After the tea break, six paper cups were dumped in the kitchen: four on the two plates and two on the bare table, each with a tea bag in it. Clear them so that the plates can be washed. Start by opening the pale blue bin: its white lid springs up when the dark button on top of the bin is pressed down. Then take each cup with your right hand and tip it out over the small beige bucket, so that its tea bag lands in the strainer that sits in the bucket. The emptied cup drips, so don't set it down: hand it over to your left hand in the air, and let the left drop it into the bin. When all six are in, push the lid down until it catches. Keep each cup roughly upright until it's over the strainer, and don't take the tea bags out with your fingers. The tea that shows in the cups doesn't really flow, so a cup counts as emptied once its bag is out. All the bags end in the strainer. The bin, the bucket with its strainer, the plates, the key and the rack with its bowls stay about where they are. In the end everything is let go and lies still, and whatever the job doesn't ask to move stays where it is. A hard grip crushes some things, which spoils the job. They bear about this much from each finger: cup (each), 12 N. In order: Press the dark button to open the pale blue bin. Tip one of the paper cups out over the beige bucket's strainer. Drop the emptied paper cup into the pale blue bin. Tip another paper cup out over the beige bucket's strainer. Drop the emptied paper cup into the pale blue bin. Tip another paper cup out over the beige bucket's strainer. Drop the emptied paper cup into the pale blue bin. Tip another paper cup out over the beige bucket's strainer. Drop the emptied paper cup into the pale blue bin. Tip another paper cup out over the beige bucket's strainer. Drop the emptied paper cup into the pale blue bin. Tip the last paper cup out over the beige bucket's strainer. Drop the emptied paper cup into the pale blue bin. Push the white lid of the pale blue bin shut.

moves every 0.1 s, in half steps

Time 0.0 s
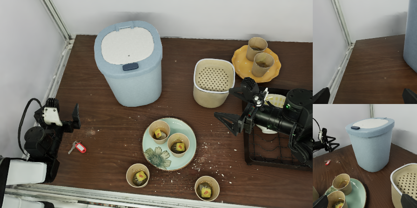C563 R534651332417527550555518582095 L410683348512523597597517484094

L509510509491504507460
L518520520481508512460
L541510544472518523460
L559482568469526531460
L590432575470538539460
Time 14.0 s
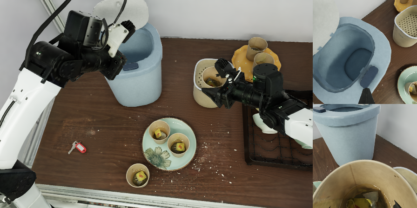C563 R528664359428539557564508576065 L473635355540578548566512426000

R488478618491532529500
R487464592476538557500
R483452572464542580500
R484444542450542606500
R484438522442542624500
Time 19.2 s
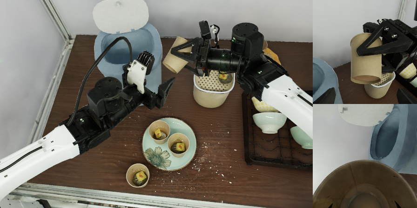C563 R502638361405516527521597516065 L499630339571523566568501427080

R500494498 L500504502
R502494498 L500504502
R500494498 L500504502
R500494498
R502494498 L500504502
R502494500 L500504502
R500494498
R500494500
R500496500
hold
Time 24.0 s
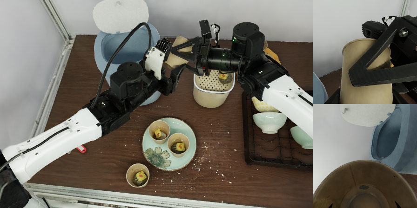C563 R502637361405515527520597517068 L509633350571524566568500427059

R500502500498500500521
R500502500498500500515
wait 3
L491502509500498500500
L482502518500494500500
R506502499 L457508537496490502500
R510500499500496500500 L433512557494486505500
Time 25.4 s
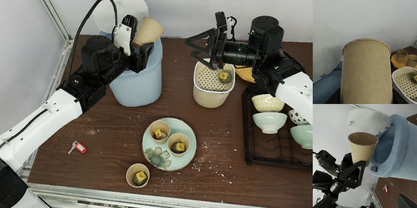C563 R514633364406514532523594526085 L484632371561531573577498437059

R527542429572508458500 L412506543489500509500
R504588401579506448500 L446512524491502509500
R491614388584504441500 L471518511493504507500
R494634386582502435500 L490514503494504505522
R507640395582504433500 L498512500496504504522
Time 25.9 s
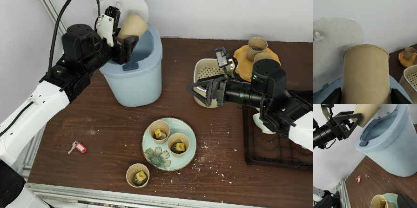C563 R514646340411526538545566560085 L475631375560534573578497437072

R517644408576504438500 L496512502496502504516
R518650418573506442500 L494512503
R510652425563506451500 L494514503
R505650427558508458500 L492514503
R509634427549506467500 L494514505
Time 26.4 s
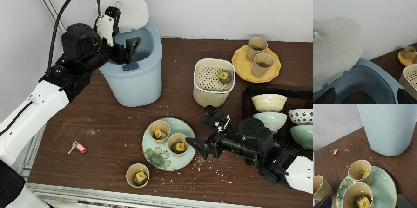C563 R514674317419538545556526578085 L475632375560535572577498437080

R513620426541504472500 L496510502
R520600442530504477500 L498506502
R521588454520502480500
R520560480513504485500
R516538494509504489500
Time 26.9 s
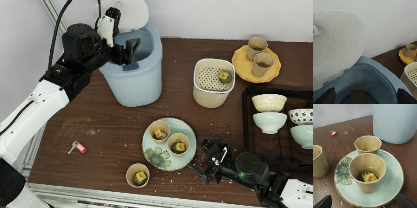C563 R515687305422539549557509582085 L475633376559537571577498437080

R512530503505504491500
R512532501503504490500
R512536497501502488500
R514540497499502488500
R512538495499502488500
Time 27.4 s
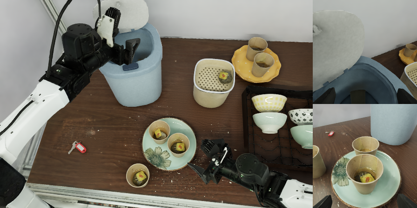C563 R516689306424539551558506581085 L475633376559537571577498437080

R510528495499502492500
R504510498
hold
R498496502
hold
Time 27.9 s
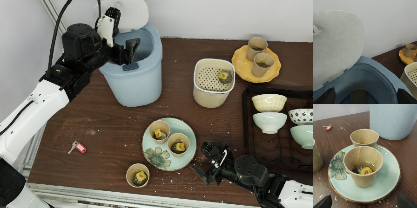C563 R516691305425541552559504581085 L475633376559537571577498437080

hold
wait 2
R492500505
R483500512500498504500
R464508524
R447510536503498506500
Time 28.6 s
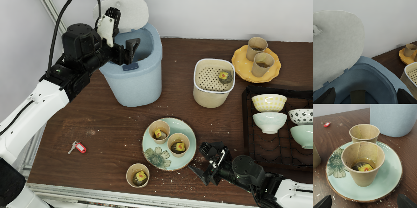C563 R515696306426544551559504581085 L475633376559537571577498437080

R428512548503498508500
R419514554505498510500
R425514552505498510500
R432514545503498508500
R449502535503500508500
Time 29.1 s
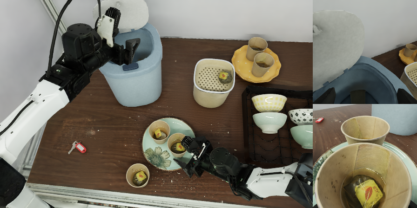C563 R504704314426545551559504581085 L475633376559537571577498437080

R459492528503498508500
R474486519503500508500
R481484514503500508500
R485482510503498506500
R487482509503500506500
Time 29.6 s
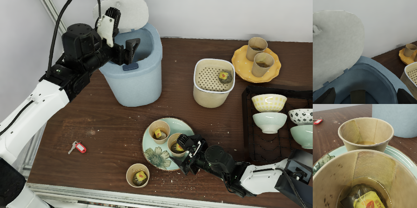C563 R501705316426544551559504581085 L475633376559537571577498437080

R487484509
R487484509
R489486509
R494492505
R498498500
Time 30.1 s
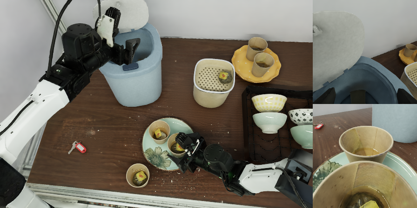C563 R499703317425541552558504581085 L475633376559537571577498437080

hold
hold
R500500500498498500477
R500500500498498500477
R500500498498498500484
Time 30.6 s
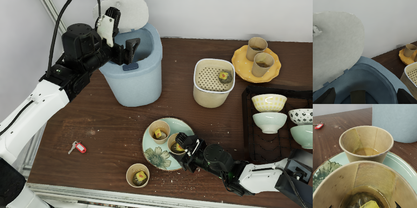C563 R499703317425541552558505581065 L475633376559537572577498437080

hold
hold
hold
R502494500
R502486500
R506464499
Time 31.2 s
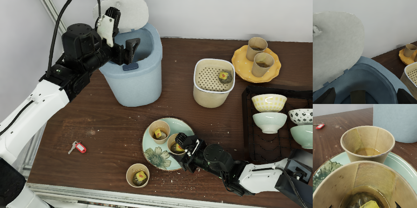C563 R499703316425542551558505581065 L475633376559537572577498437080

R512442499
R519410508
R526386517502504502500
R537382545502508502500
R544388560502510500500
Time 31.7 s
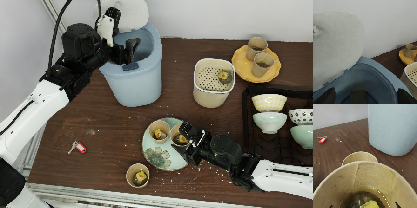C563 R502685320425539553559506580065 L475633376559537572577498437080

R555404583500512500500
R562414596502514498500
R560420594502514500500
R557418589504514502500
R543424566506510503500
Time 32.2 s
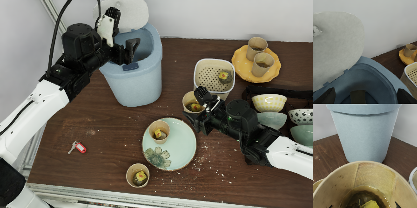C563 R514669341431536562569507572065 L475633376559537572577498437080

R535428551508506503500
R521448524508502501500
R511464507506500499500
R506474497
R504476496
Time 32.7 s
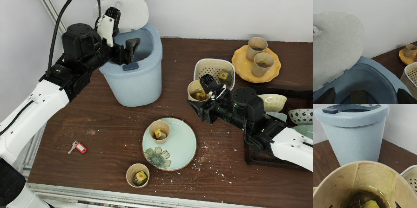C563 R517666346432536564571507570065 L475633376559537572577498437080

R504472496506498501500
R504470496508498501500
R502470498508498501500
R502476500506500501500
R502488502
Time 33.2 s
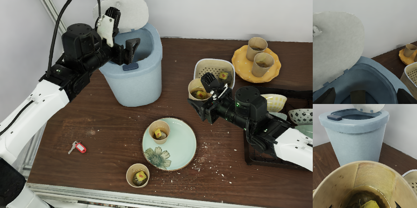C563 R517661346431533565570505571065 L475633376559537572577498437080

hold
R502506502
R502506502
R502506502
R502506500
R502506500
R502504500
R500504500
R500504500
R500504500
R499506506498494500500
R497506514498488500500
R504508540498482500500
R504510562500476500500
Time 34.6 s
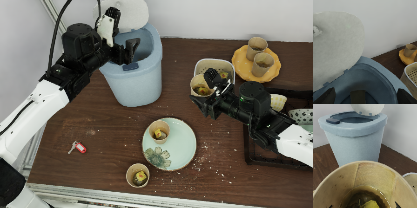C563 R519659350429532563568506573065 L475633376559537572577498437080

R511520589496474500500
R519530603492474501500
R520530598477482510500
R517526587462488520500
R504522558434504539500
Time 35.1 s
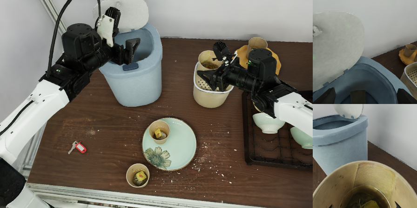C563 R526660372424532557564515576065 L475633376560537572577498437080

R494518539407518554500
R483516512384532566500
R476514498371542574500
R475518492361548577500
R473522491357550579500
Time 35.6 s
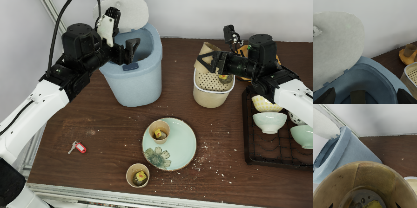C563 R527659377423535553557574535065 L475633376560537572577498437080

R473532493357552579500
R471542491357552579500
R471552493365552574500
R471552495374550569500
R470548497393544559500
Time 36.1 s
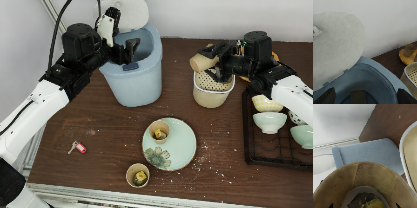C563 R526666376423538551517589459065 L475633376560537572577498437080

R470542499409540552500
R472540497430532539500
R474540497443526532500
R476536496460518520500
R480536498473512513500
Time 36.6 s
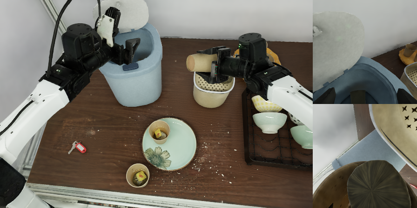C563 R523669373423539550490571430065 L475633376560537572577498437080

R482534500482508506500
R484534500488504503500
R484534500490502501500
R484534500492502499500
R484536500494500499500
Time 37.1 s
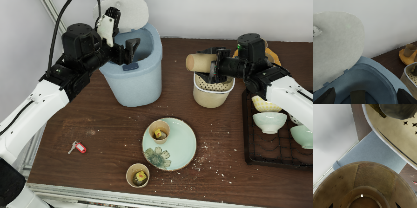C563 R523670373423539550487567427065 L475633376560537572577498437080

R486532499494500499500
R492520499
R500506500
hold
hold
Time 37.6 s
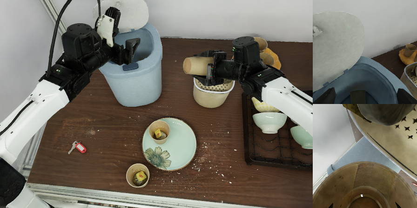C563 R521674373423541549487566426065 L475633376560537572577498437080

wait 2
R495482494514490497500 L503492494502500498500
R491464491527482491500 L505484489506500497500
R476424480555466486500 L517474468510500495500
R463386474579452482500 L529466447511502493500
R446338459607442481500 L546470417513504493500
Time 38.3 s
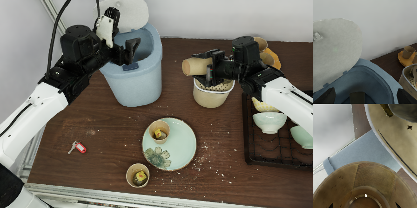C563 R519671373421539547501578437065 L476630372561533572577499436080

R430294447629434483500 L564476395513506491500
R427296433631438487500 L573490386511508491500
R430310425628444489500 L571500388509506491500
R447358431602456494500 L568512401507504493500
R460400442578466496500 L569522409505504493500
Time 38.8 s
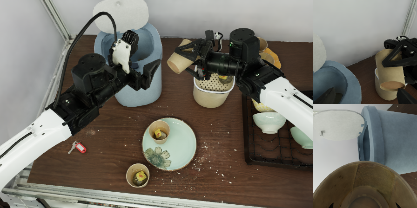C563 R505647366409520537520598495065 L492627349570525567569501428080

R478428460554478498500 L566522435504502496500
R491440473536486500500 L560522458502502496500
R498448478526492501500 L554520498
R500452480520492502500 L553530531
R500452480516494502500 L555538551496496502500
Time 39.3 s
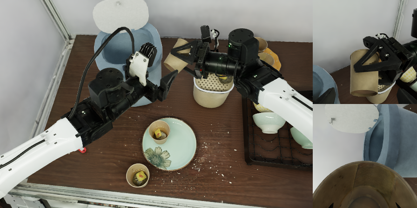C563 R503643365408517534522597509065 L502628343573522565566501425080

R500454480514494503500 L554534553496496502500
R500456482513494505500 L538522538
R500464484510496503500 L527512527
R499480492506498501500 L518510516
L513510511
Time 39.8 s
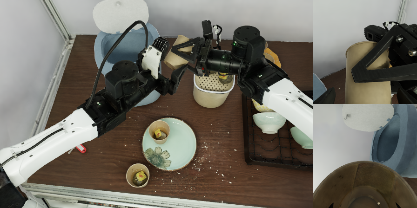C563 R503636362407513533520597517065 L508630349573523565567501425080

R498506504 L511512509
R500508504 L511516509
R500508504 L511516509
R500508504 L511516507
R500508504 L509516507
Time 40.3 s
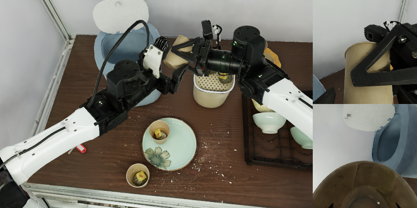C563 R503636362406513533520597517065 L509631350572523565567500426080

R500508504 L503510506
R500508504
R500508504 L498496500
R500506504 L500494500
R500506504 L500498498
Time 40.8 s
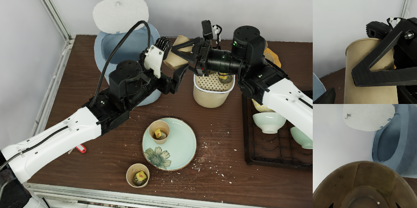C563 R503636362406513533520597517065 L509632350572523566568500426080

R500506504
R500506504
R498506502
R498504502
R498504502
R500504502
R498504502
R498504502
R500504502
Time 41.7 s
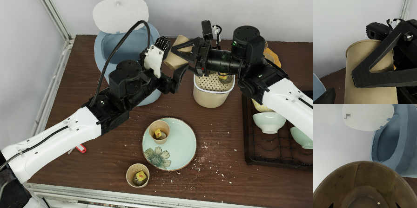C563 R503636362407514533520597517065 L509632351571523566568500427080

R500504502
hold
hold
L500500498500500500476
L500500498500500500476
L500500498500500500484
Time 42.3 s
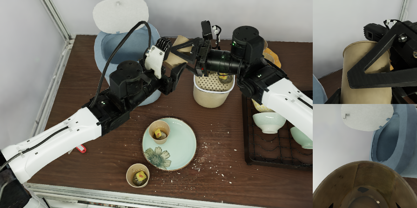C563 R502637362407514533520597517065 L509632350572523566567500426058

L494500503
L496500502
L496500502
R500500500500500500521 L496500502
R500500500500500500521 L496500502
R500500500500500500515
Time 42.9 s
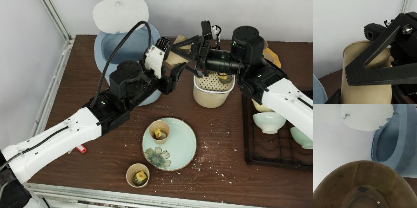C563 R502637362407514533520597517084 L509632350572523566568500426058

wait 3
L491500509500498500500
L482500518500496500500
R504498500500498500500 L459504534498494502500
R510498499500496500500 L439506552496492504500
R533494507502496500500 L408508568491496509500
R556490516506496499500 L394512569487504513500
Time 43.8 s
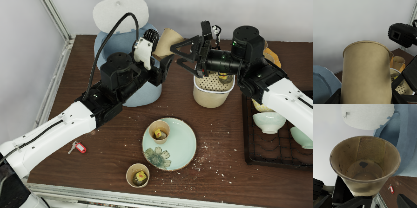C563 R503637362406513531519597517085 L499633360566525570573500431058

R570494517518498494500 L380508563484514516500
R571496509529500489500 L375494551483522514500
R529514467544496479500 L385474538489524509500
R490528427555492472500 L398464526494522505500
R458538388567488467500 L435468511498520502500
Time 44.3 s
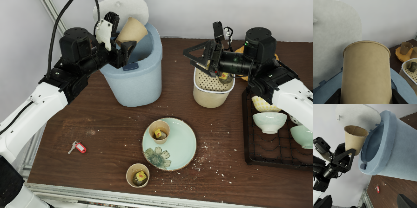C563 R511643362407519533529591529085 L472636375564536568573497432058

R434538366577484466500 L460474500498518502500
R435546356583482465500 L487476491500516502523
R448552363585484465500 L501476486502514502523
R468560369587486465500 L507478487502512502516
R479564371587486465500 L505482487502510502500
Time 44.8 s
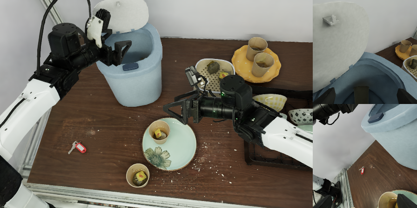C563 R496657331408529525538565565085 L468635376567536565571497429081

R483570375583486467500 L505482489502508500500
R482578381579486468500 L503482490502508500500
R477580392572490475500 L503482492502506500500
R474582400564494479500 L499482492
R472584402557496484500 L497488494
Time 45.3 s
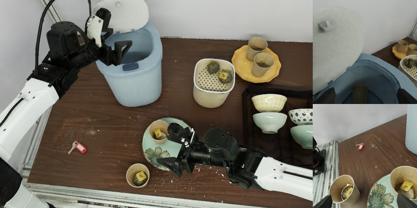C563 R488676303411538523536529589085 L469633375569536563568498427081

R470590405551496487500 L498494496
R479594416539498488500
R492586426531498489500 L500504502
R504550457523502494500 L500506504
R508524479518502498500 L500506504
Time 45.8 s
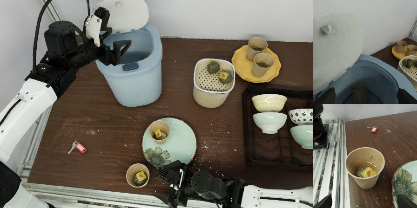C563 R483692284413543524531510595085 L469632374569536563568498427081

R510508497514504501500 L500504504
R510506503510504501500 L500504502
R512512501508504499500 L500504502
R514512499506502497500 L500504502
R514512497 L500504502
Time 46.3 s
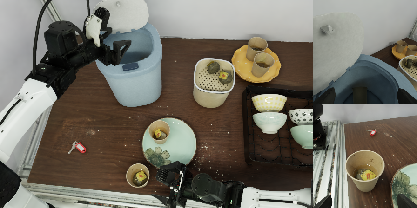C563 R483692284412541526532507595085 L469632374569536563568498427081

R514514499 L500504502
R512510499 L500504502
R506504499 L500504502
L500504502
L500504502
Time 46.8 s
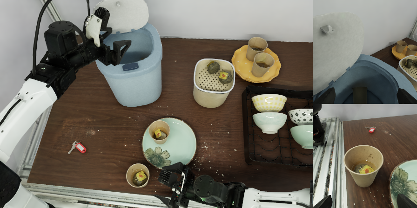C563 R485693284413541527532505595085 L469632374569536563568498427081

L500504502
L500504502
L500504502
L500504502
R492502503 L500504502
R482504504 L500504502
R461514510
R440520518
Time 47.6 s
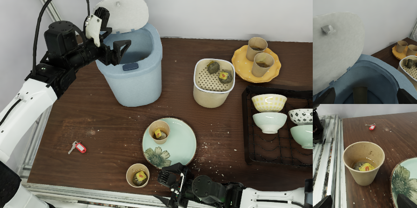C563 R484696284414543527532505595085 L469632374569536563568498427081

R416520525
R409520529501502508500
R416516527501502508500
R426514524501500508500
R446502518501500508500
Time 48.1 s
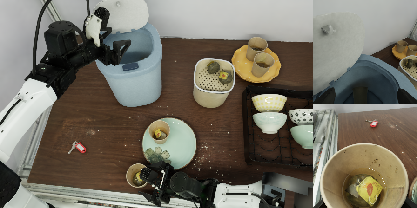C563 R470705288415544527532505595085 L469632374569536563568498427081

R455492515501500508500
R469484511501500508500
R475482509501500506500
R481482506501500506500
R482484506
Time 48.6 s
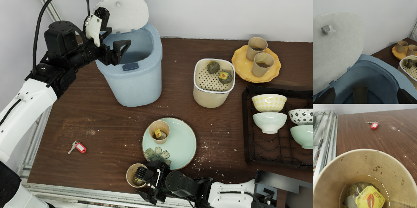C563 R468706289414544527532505595085 L469632374569536563568498427081

R482486506
R482484506
R486486505
R492492503
hold
